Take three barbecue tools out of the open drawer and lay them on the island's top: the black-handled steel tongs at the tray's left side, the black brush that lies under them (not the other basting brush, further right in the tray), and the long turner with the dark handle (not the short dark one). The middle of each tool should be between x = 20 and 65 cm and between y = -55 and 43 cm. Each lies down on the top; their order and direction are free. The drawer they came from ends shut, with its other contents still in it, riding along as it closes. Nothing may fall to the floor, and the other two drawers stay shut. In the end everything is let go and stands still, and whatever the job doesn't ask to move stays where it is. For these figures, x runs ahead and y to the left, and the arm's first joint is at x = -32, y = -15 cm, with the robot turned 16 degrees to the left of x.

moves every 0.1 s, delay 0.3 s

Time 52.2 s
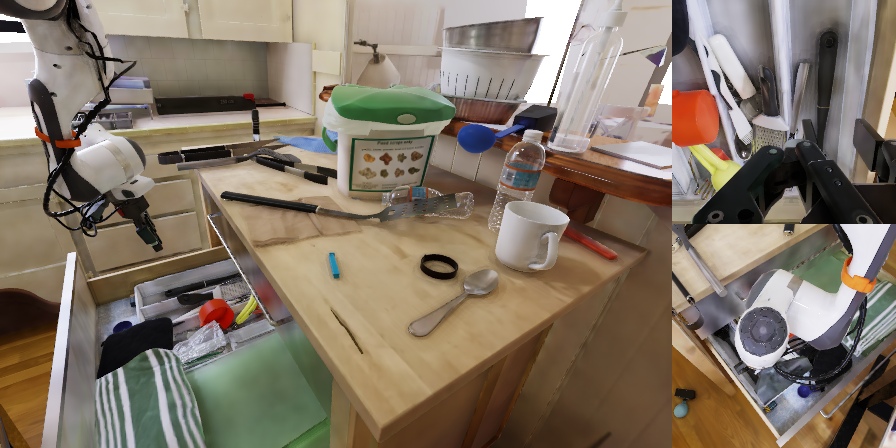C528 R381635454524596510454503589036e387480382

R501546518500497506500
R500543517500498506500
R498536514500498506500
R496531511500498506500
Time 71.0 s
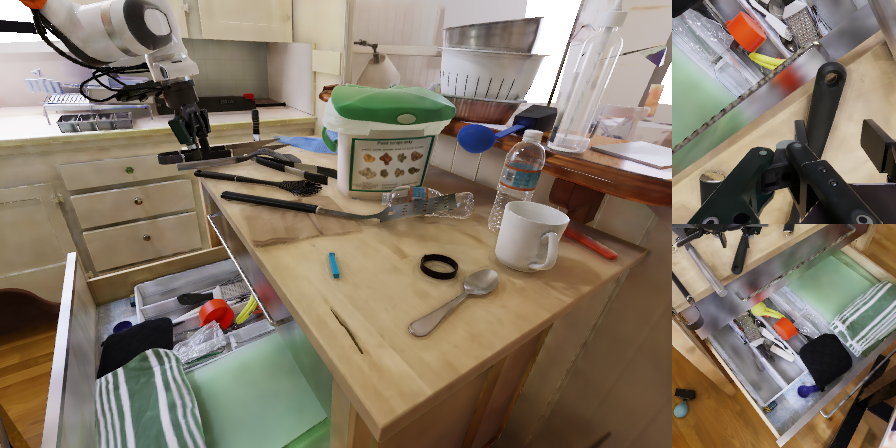C528 R421562453520598499512498599046e375448350

R462506477500493503460
R461509478501493503460
R456513478501492504460
R464510480501494503466
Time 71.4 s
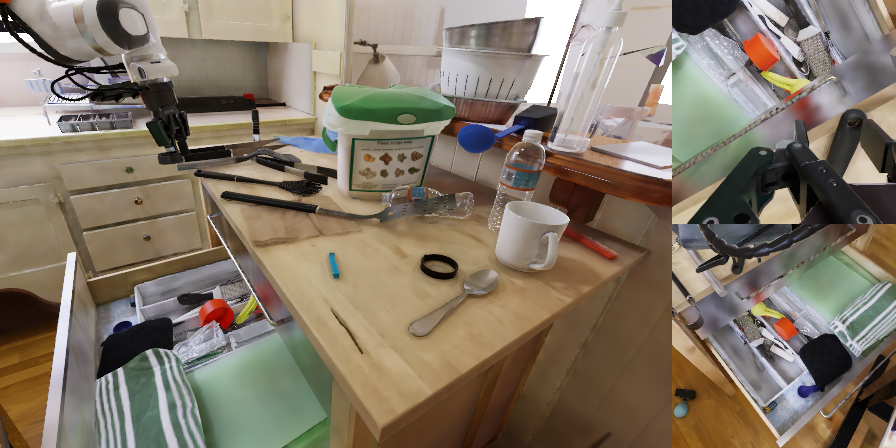C528 R409564447518598498505501600044e369445346

R463512481501493503475
R462513482501493503484
R458516482500492503494
R465513484500494502500
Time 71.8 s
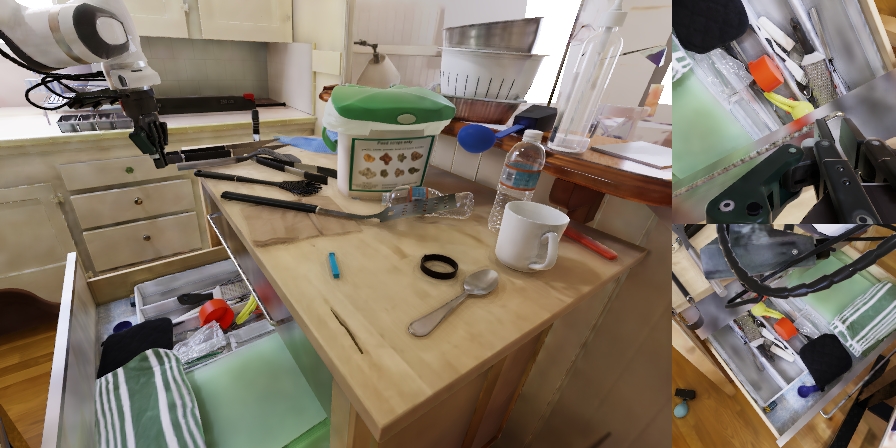C528 R398569443515599500498500600006e364444344

R465515485500494502500
R464516486501493503500
R460520486501493503500
R467516487501494503500
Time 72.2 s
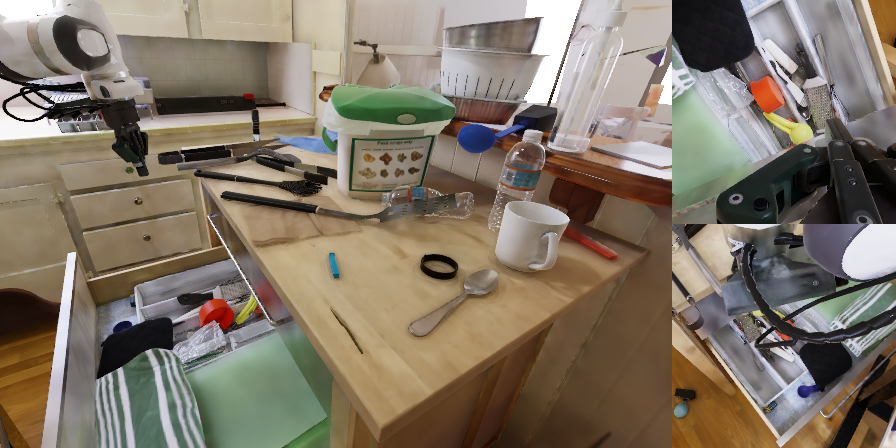C528 R387574441512599500491501600000e362443343

R467518487500494503500
R466521488500494503500
R461525488500493504500
R468522490500495503500
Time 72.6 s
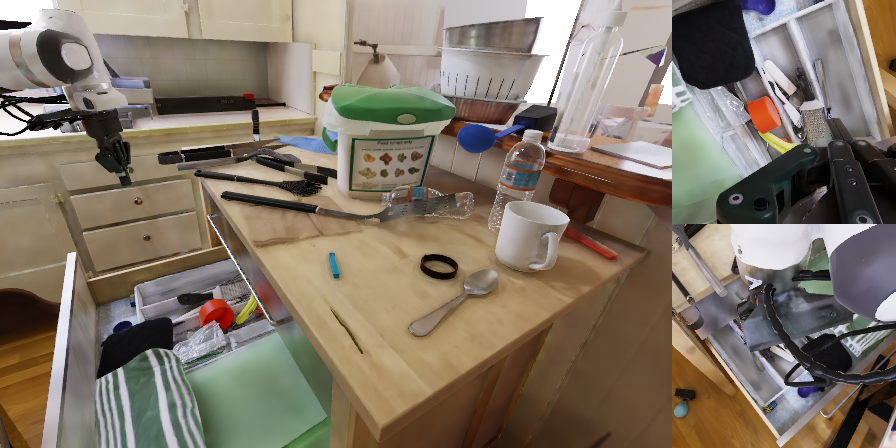C528 R377579438510599501483500599000e361443344

R467524490500495503500
R467525491500495503500
R463529490499494503500
R469524492499495503500
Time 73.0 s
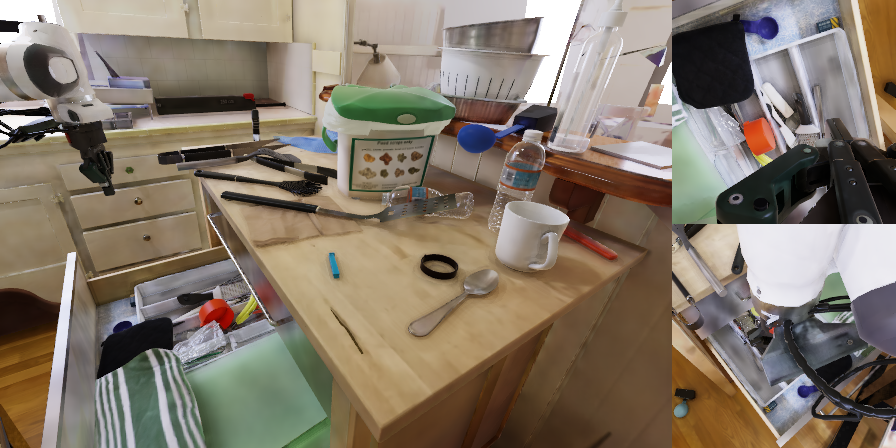C528 R367585435507600502476500597000e361444346

R468526492499495503500
R467527492499495503500
R463530491499494503500
R469525491499496502500
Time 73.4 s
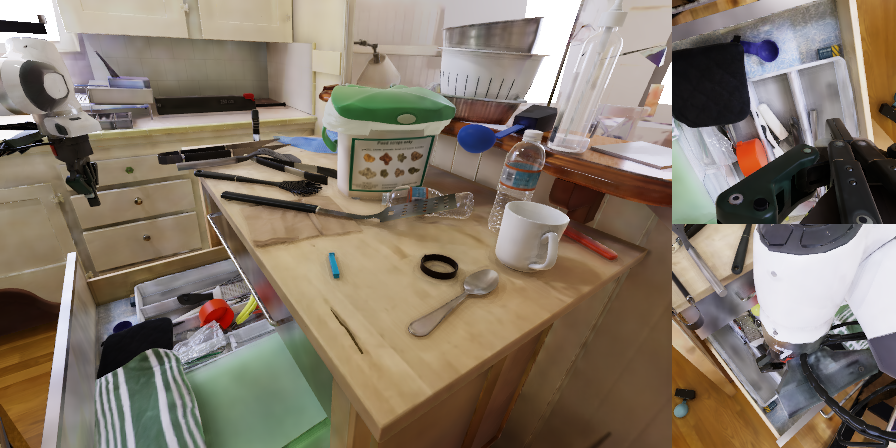C528 R357592433504600501470500595000e363446350

R469526491499496503500e501511522
R469528491499496502500
R465530491499494502500
R472525492499496502500
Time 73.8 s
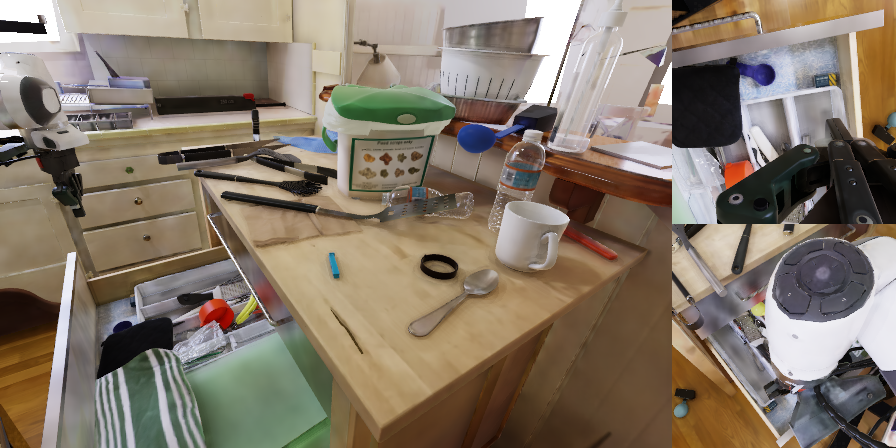C528 R347599431502600501463500593000e365449356

R471527493499496502500
R472528495499496502500
R468532495499495502500
R473527497499496502500
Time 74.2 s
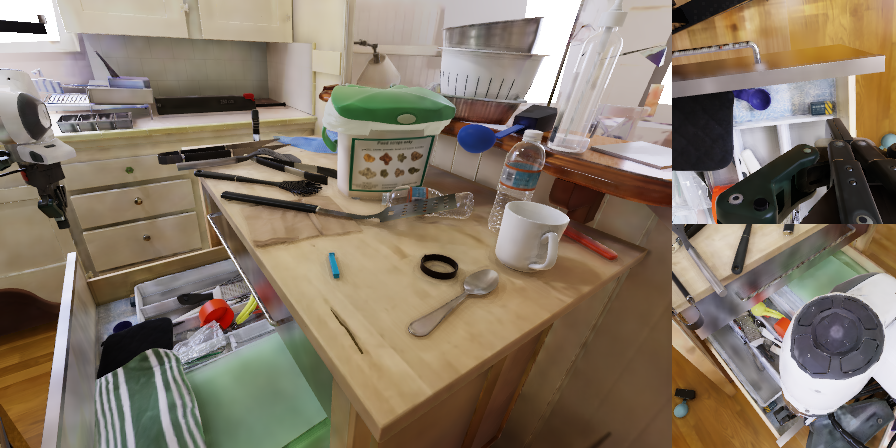C528 R337606428500600500457500590000e365452362

R474531497499496502500
R475535498499496502500
R474541497499496501500
R479535498499497501500
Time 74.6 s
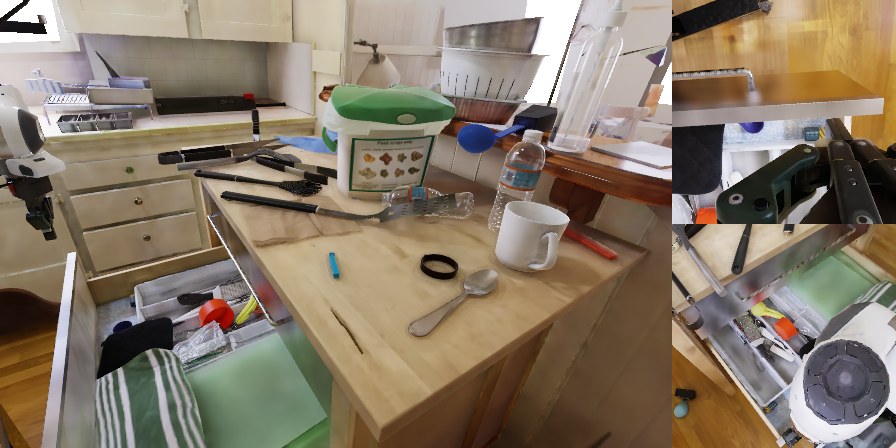C528 R328613426497600499451500587000e364457370

R484540499
R490544501
R494546502500500500500
R499550504
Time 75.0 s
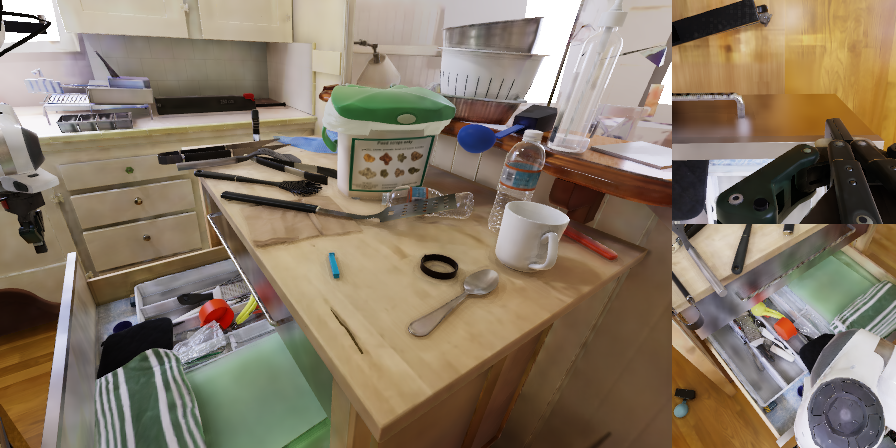C528 R321623425496600498447500585000e362464378

R503551506
R512541511501501498500e481532524
R518530514502501497500e484523516
R522517516502500496500
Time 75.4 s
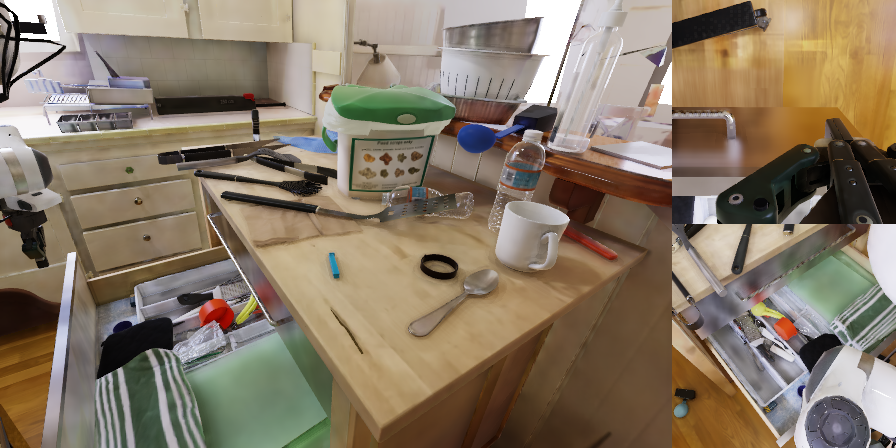C528 R320635425495600497447500585000e358472385

R523508518503500495500
R530503521504499493500
R537502523505499491500
R543502525506499490500
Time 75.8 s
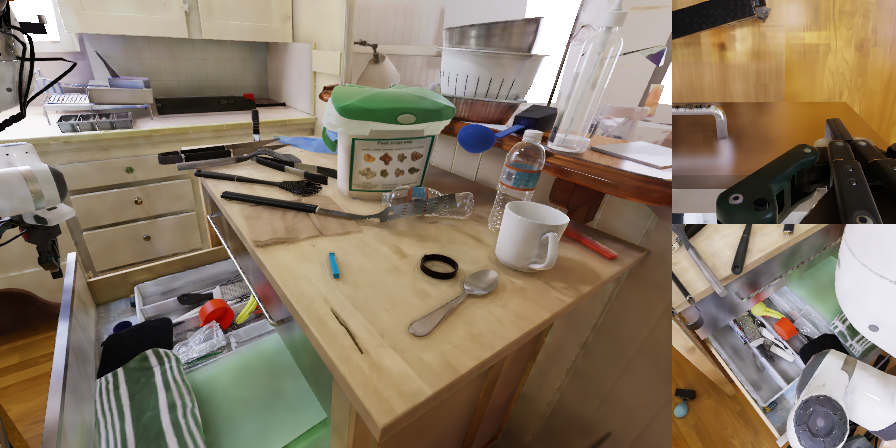C528 R325642428497600498448500585000e355478390

R551502531507501488500
R556501534507501487500
R559501536508501486500
R559501536508501486500e474509504
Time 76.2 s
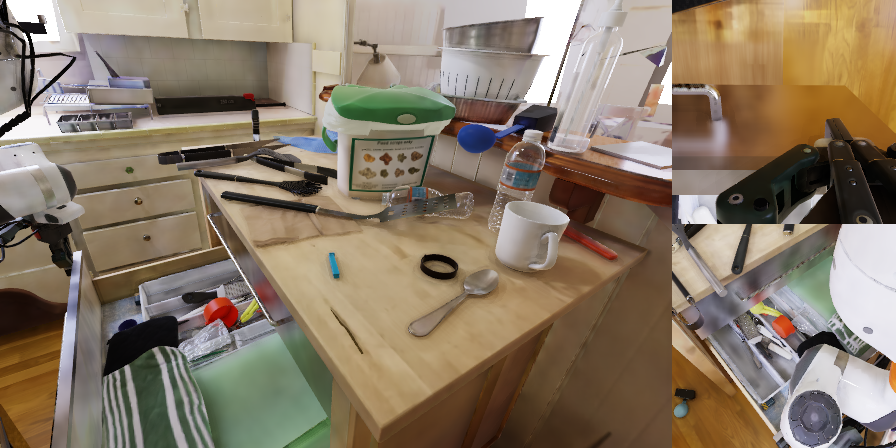C528 R332643433503600503446499584000e353479390

R556501534508501487500
R554501533507501487500
R552501532507501487500
R550501531507501488500
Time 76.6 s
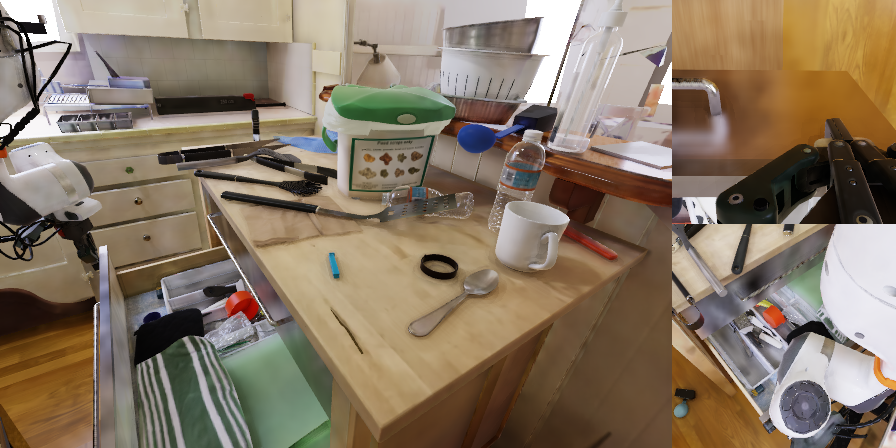C528 R346643442514599509447500585000e348480391

R550501532507500488500
R552501533508500488500
R552501533508500488500e470527507
R553501534508501487500
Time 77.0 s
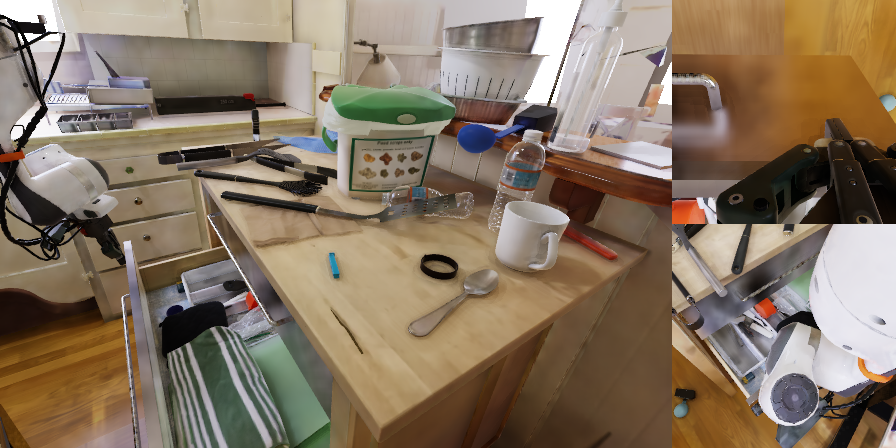C528 R358643449524596515447500585000e342484392

R554501534508501487500
R552501534508501487500
R553500534508500487500
R553500535508500487500
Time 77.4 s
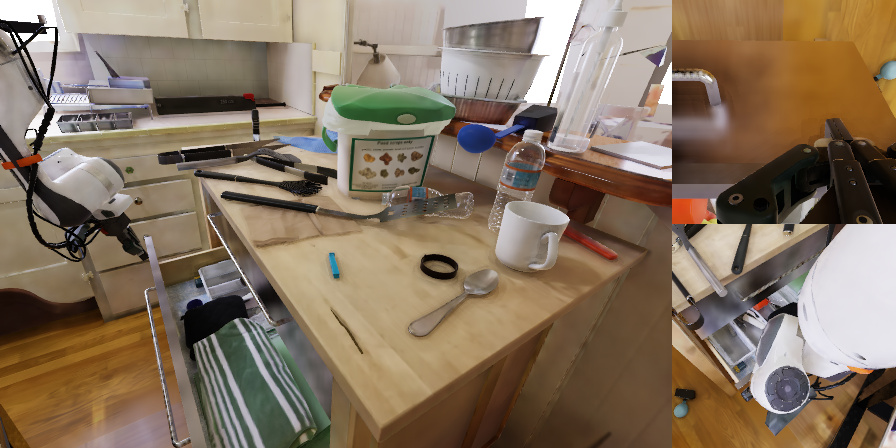C528 R369644456532593520447500585000e336489394

R552500535508500487500
R552499536508500487500
R552499536508500487500
R547498534508500489500
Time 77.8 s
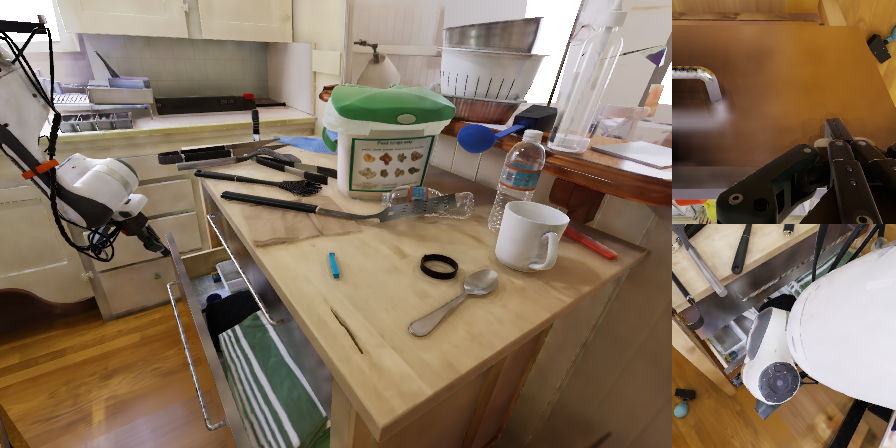C528 R383644464543587526447500585000e330499395

R545498534508500489500
R542497532507500490500
R532497527506499492500
R528496526506499493500e494531500
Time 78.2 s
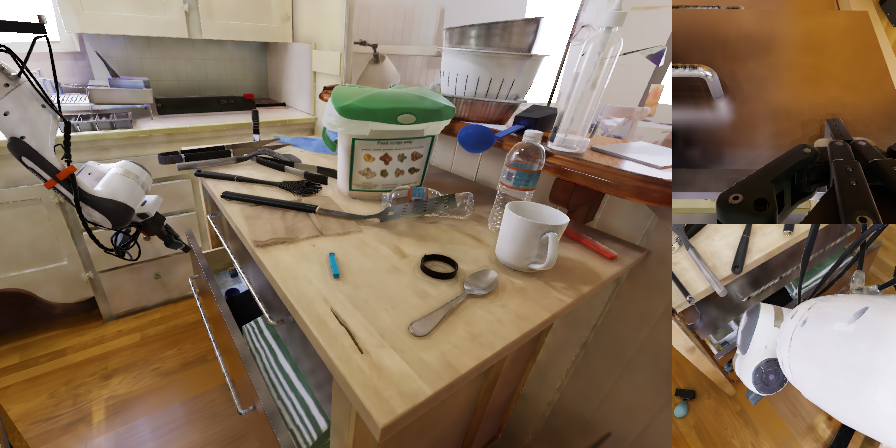C528 R396645471551580531447501585000e328509397

R524495524506500494500
R519495521505499494500
R517494520504498495500
R515493520503498496500
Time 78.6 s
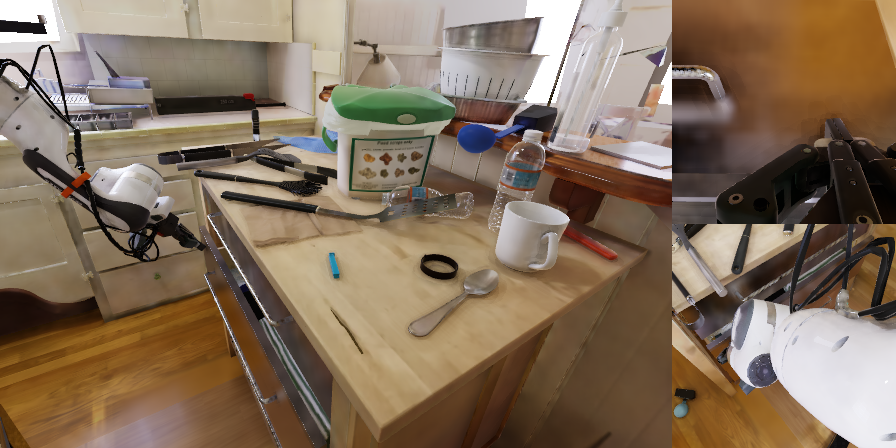C528 R404646476556576533448500586000e327517398

R514491519503498497500
R514491519503499497500
R515490519502499498500
R514490518502499498500
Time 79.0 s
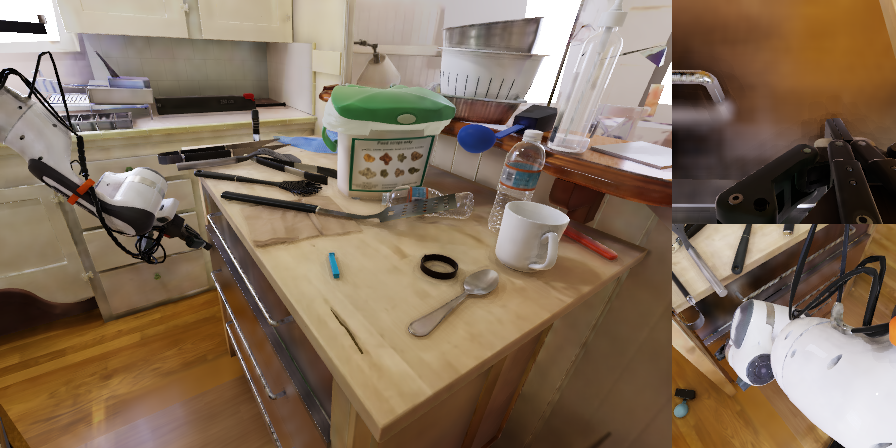C528 R407647477558574535448501585000e327521398

R515490519
R515490519
R513490518
R511490516
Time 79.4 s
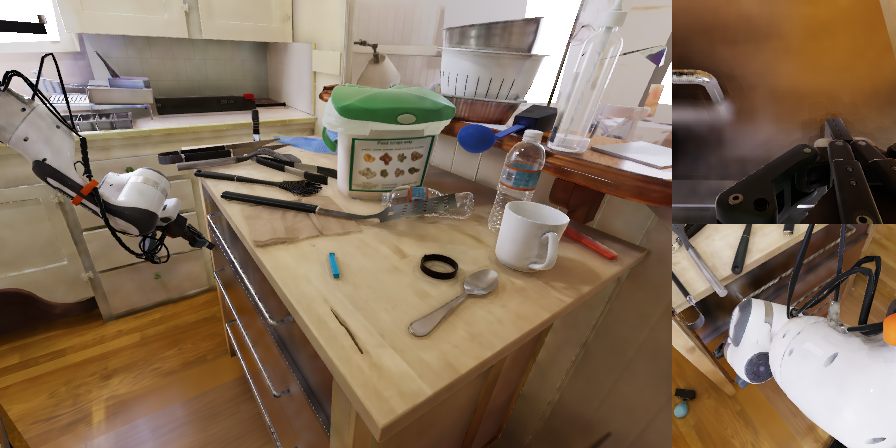C528 R409647479558573535448501585000e328522398

R509490515
R507490514
R506490513
R506490513
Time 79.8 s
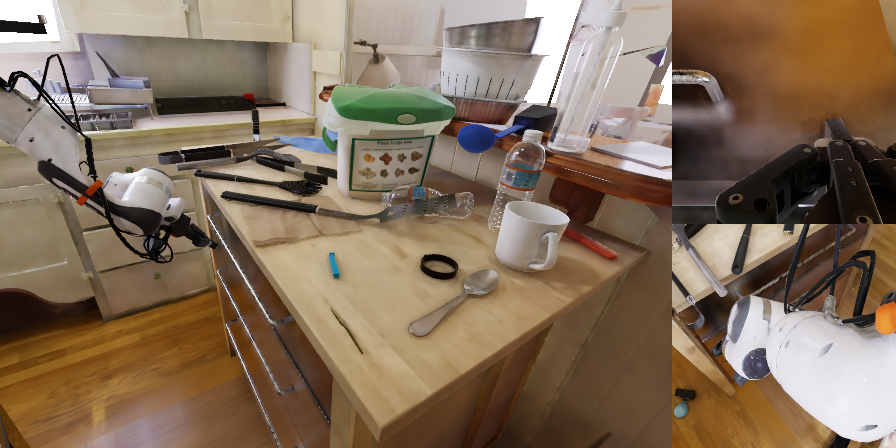C528 R411647480558573535448501585000e330522399

R506491512
R506492509
R505494506
R504495504
